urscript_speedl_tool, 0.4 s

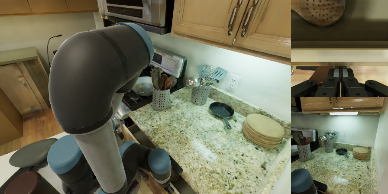R 86 727 269, 13 99 10, 59 0 -81, 1. Camera 664, 0 59 80, 100 0 0

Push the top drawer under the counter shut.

speedl(in_tool([0.042, 0.000, 0.022, 0.00, 0.22, 0.00]), a=5)
rq_move(255)
